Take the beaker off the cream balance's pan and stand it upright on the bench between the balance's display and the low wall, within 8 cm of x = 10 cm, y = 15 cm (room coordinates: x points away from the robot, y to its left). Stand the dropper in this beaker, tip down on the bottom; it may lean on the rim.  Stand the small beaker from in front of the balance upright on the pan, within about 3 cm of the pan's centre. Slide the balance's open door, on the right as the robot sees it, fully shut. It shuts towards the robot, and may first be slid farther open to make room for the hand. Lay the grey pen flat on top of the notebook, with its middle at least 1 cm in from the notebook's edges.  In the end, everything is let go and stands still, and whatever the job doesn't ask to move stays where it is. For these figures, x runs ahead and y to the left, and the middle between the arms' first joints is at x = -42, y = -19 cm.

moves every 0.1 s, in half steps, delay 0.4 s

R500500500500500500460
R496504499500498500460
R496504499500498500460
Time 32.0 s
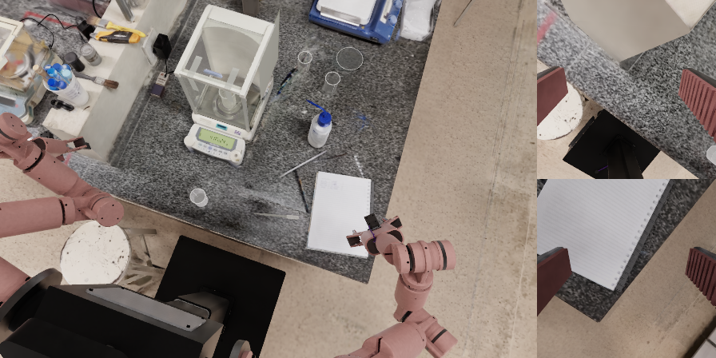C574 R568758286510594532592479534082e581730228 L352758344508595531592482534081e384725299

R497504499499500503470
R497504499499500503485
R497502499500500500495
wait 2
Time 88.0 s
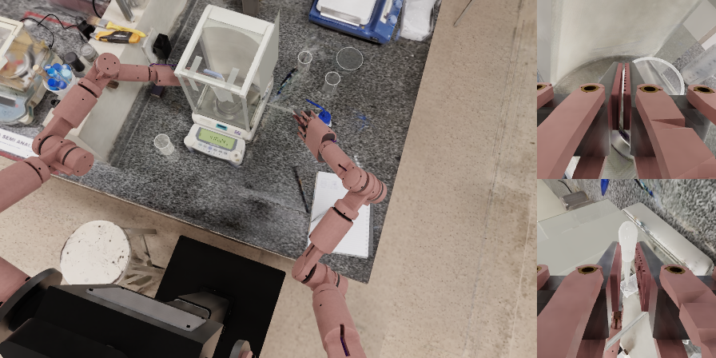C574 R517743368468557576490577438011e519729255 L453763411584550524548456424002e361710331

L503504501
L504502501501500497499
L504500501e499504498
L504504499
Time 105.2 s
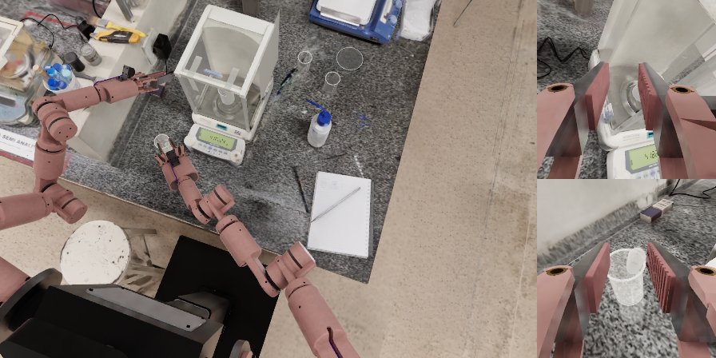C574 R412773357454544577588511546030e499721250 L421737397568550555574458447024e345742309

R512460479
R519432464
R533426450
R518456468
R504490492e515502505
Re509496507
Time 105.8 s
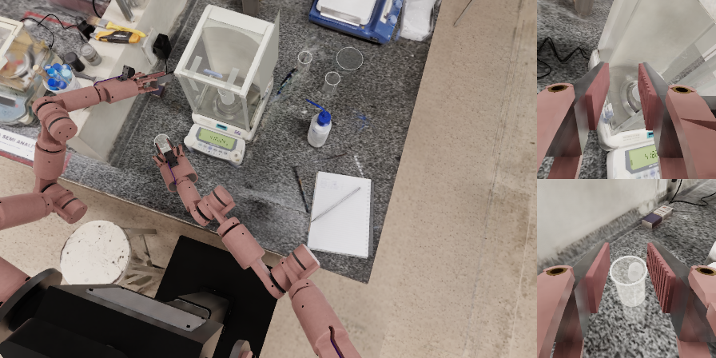C574 R413766354454544577588510547030e502725248 L421737397568550555574458447024e345742309

hold
hold
hold
R526506508495506504500e509508497
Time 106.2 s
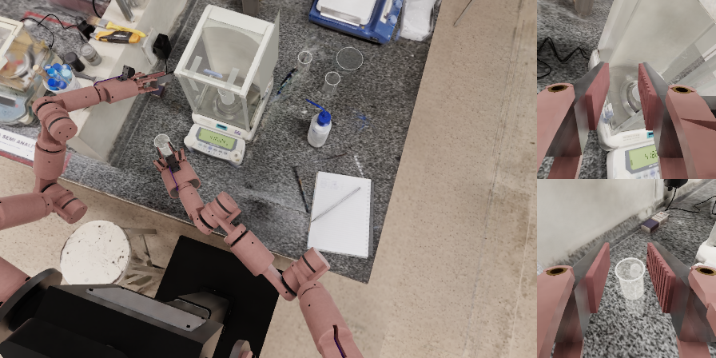C574 R416759348454544577588511547030e509730247 L421737397568550555574458447024e345742309

R595526530483526517500e527528482
R682552546470548528500e545550465
R746570540464560530500e557560452
R774580520466564529500e563558444
R741568497475556519500e555546446
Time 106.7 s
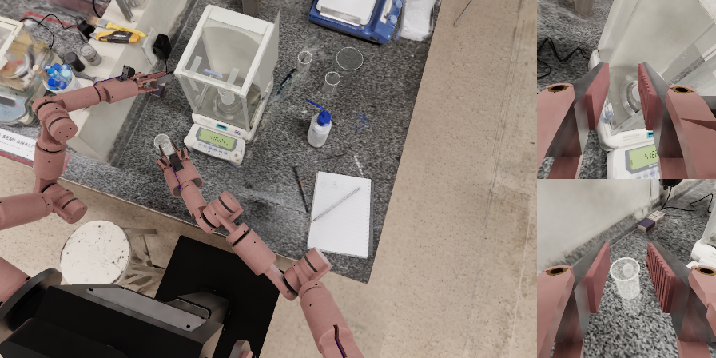C574 R422759350456545578590516542030e511732246 L421737397568550555574458447024e345742309

R657544489486536509500e534528465
R562520491495512504500e516512484
R511504496
hold
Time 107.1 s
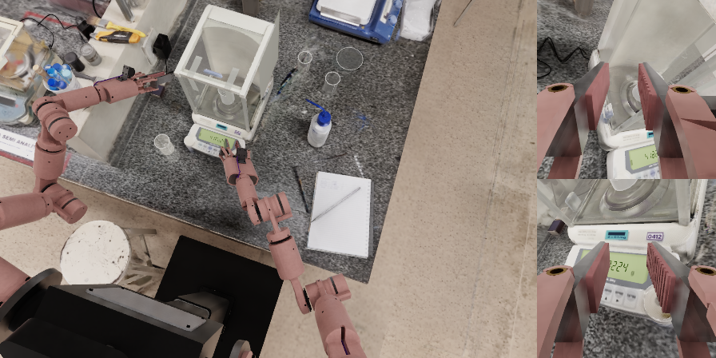C574 R473774357480558579592540494030e521742237 L421737397568550555574458447024e345742309

hold
hold
R501496510501502502500e496496506
R509488533500510511500e492488520
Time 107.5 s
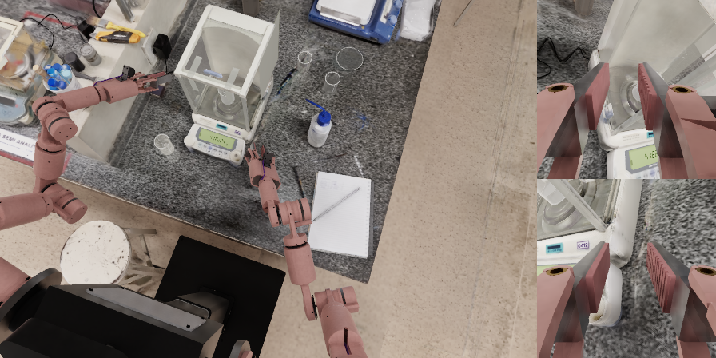C574 R487778355486560578589543483030e526745233 L421737397568550555574458447024e345742309

R521478560500518523500e489478536
R530464585502522535500e486468550
R534454596501528544500e483458559
R532442601500532553500e478446565
R527436599501532557500e478440565
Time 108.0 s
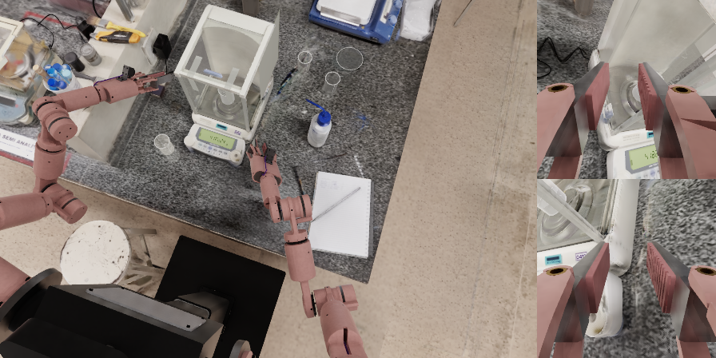C574 R490777360487560579585547478030e524743236 L421737397568550555574458447024e345742309

R516428594501532563500e477436561
R507436578499528562500e479436554
R501436568499526558500e483438547
R493446551500520549500e485448535
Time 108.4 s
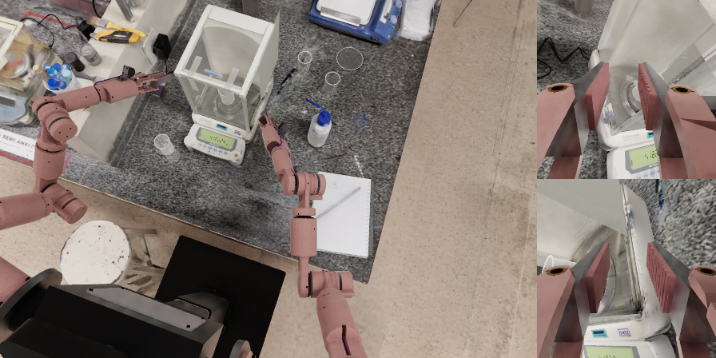C574 R496766381484554583556574463030e521734248 L421737397568550555574458447024e345742309

R489456536499514539500e487458524
R491478518497508522500e492476513
R496490508501504508500e497492503
hold
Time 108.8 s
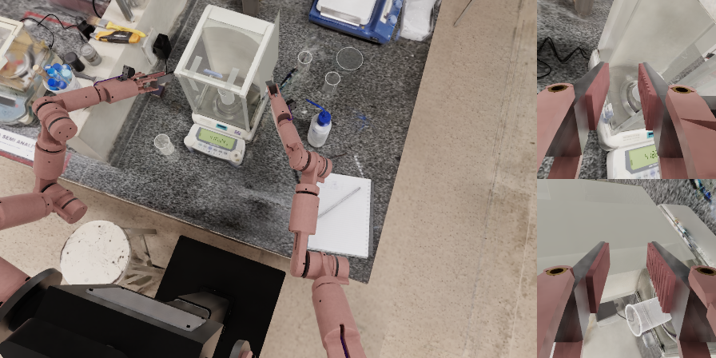C574 R497752397479545587510589456030e517722259 L421737397568550555574458447024e345742309

hold
hold
hold
hold
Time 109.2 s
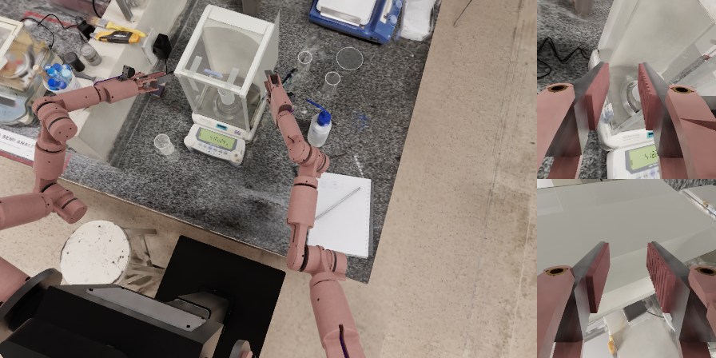C574 R496747401478542588494589456030e515716262 L421737397568550555574458447024e345742309

R496500501
R496500501
R494500502
R494500502
R496500501
R496500501
hold
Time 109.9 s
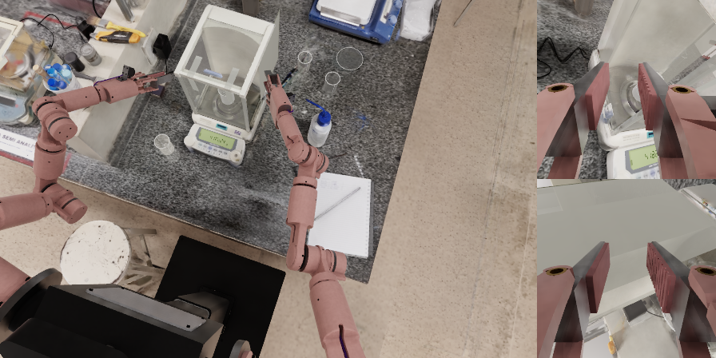C574 R496747401478542588494589455030e515716262 L421737397568550555574458447024e345742309

R496500501
hold
R496500501
R494500502
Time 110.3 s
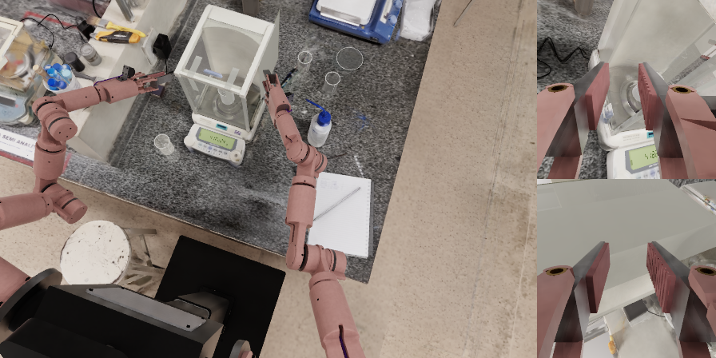C574 R495747402478542588494589456030e515716262 L421737397568550555574458447024e345742309

R500500500
R500500500
hold
hold
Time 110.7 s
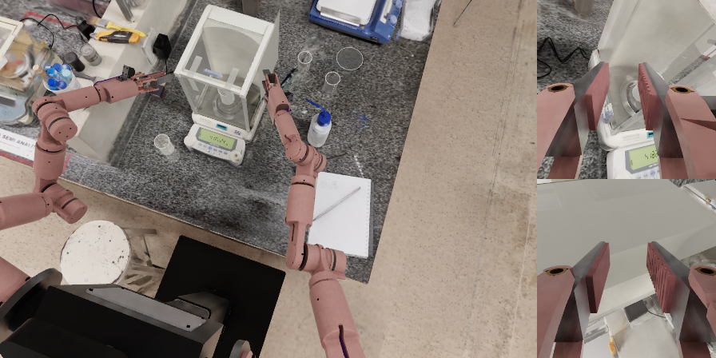C574 R494747402478542588493589456030e514715263 L421737397568550555574458447024e345742309

R497500497
R494500494
R490500484
R488500477
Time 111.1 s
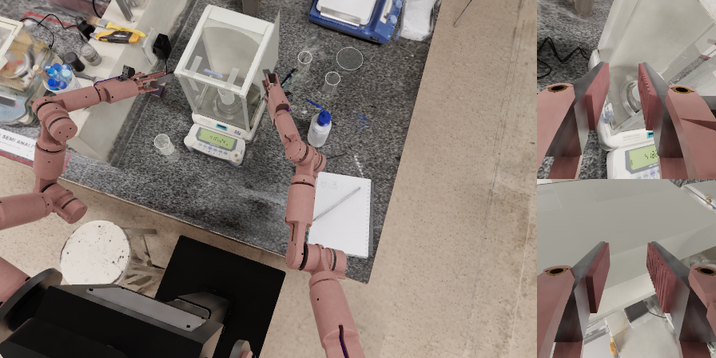C574 R494747402478542588493589456030e514715262 L421737397568550555574458447024e345742309

R489500474
R488502472
R486502473
R489500474
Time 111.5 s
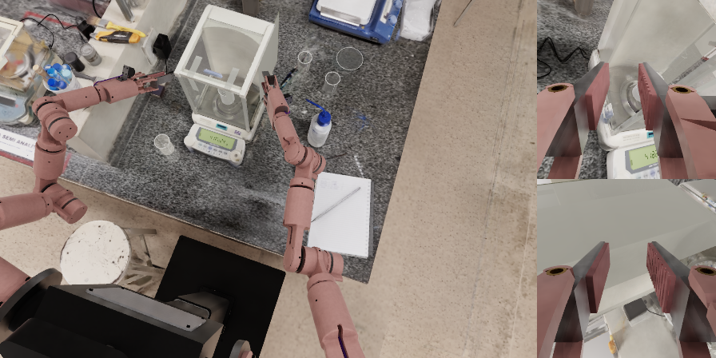C574 R494747400479542588493589456030e513718261 L421737397568550555574458447024e345742309

R492500484
R493500486
R490500478
R489500474
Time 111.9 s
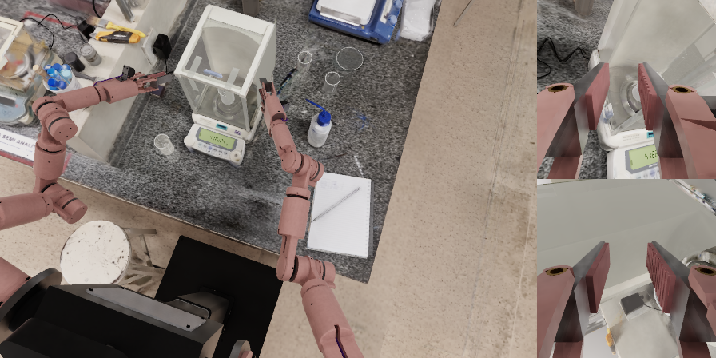C574 R492747394479542588493589456030e509723256 L421737397568550555574458447024e345742309

R486502473
R486500473
R488502472e503522478
R489502476e509522482
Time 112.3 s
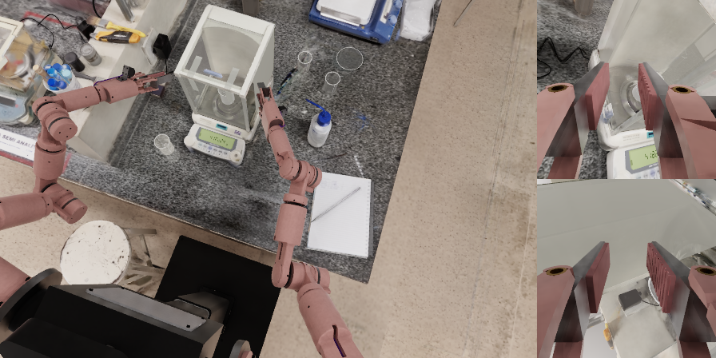C574 R490747390479542588493589456030e506726252 L421737397568550555574458447024e345742309

R490502478
R489500476
R488500472
R486500473
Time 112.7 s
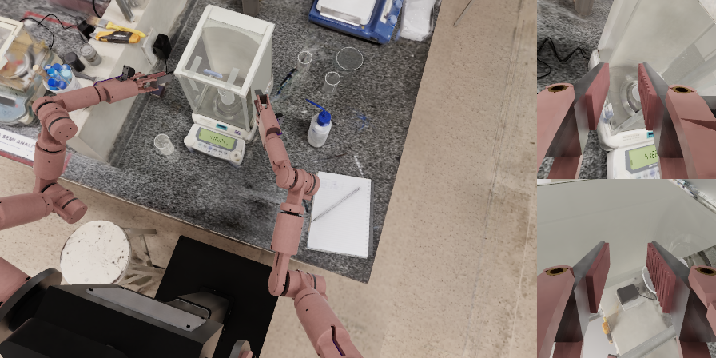C574 R488747384479542588492589456030e504730247 L421737397568550555574458447024e345742309

R486502473e510520480
R488502472e517522481
R492502477
R505486483
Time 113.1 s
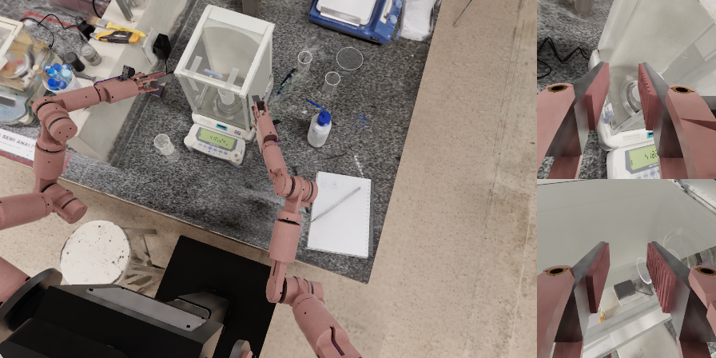C574 R486747379479542588493589456030e503733243 L421737397568550555574458447024e345742309

R518472490
R530452477
R539432461e527510503
R525458476e525508504
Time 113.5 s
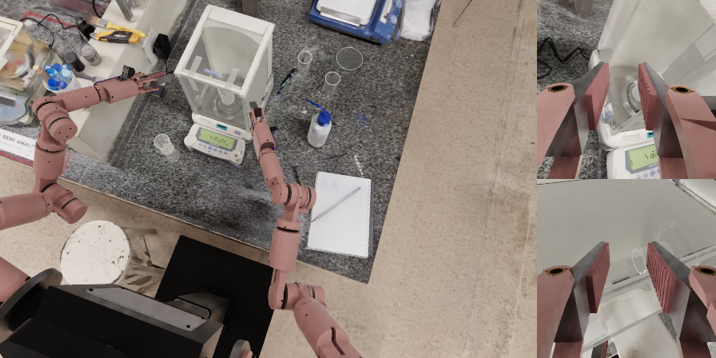C574 R484747374479542588493589455030e504736240 L421737397568550555574458447024e345742309

R509490497
hold
hold
hold
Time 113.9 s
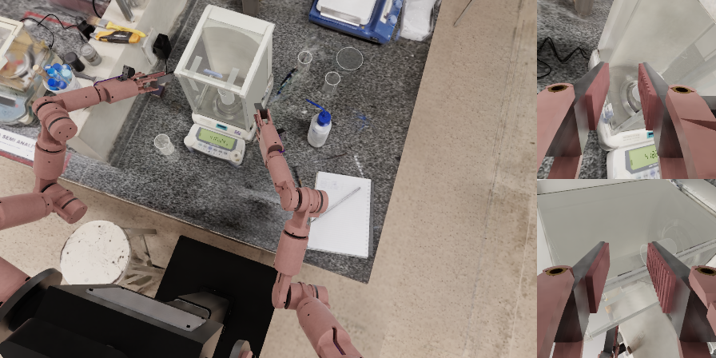C574 R489737368478542588493589455030e506737240 L421737397568550555574458447024e345742309

hold
hold
hold
hold
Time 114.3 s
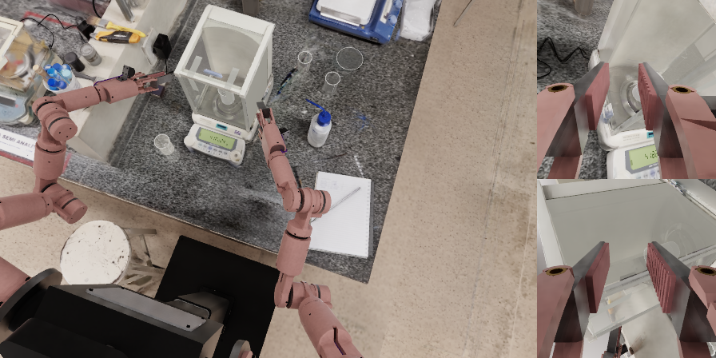C574 R490736368478542588493589456030e507737241 L421737397568550555574458447024e345742309

hold
hold
hold
hold
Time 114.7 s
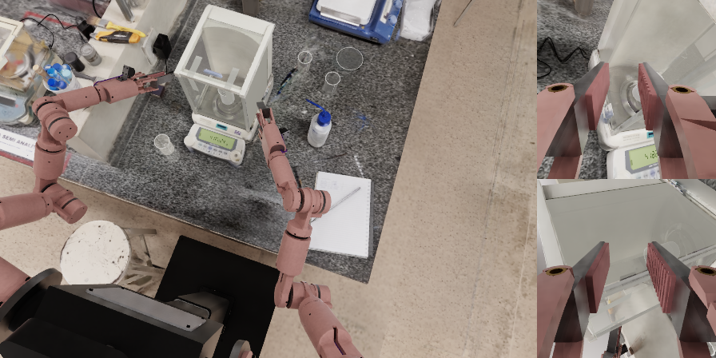C574 R490736368478542588493589456030e507737241 L421737397568550555574458447024e345742309

hold
hold
hold
hold
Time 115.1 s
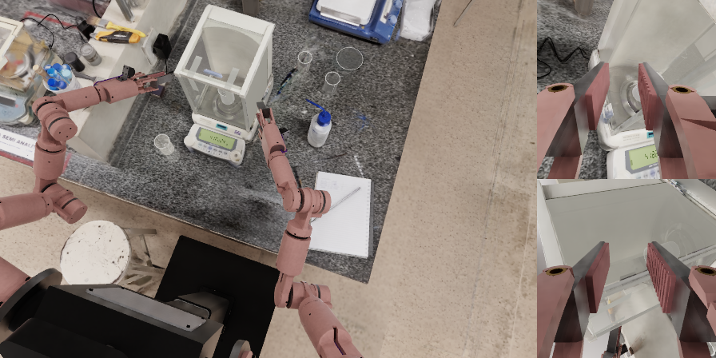C574 R490736368478542588493589456030e507737241 L421737397568550555574458447024e345742309

done
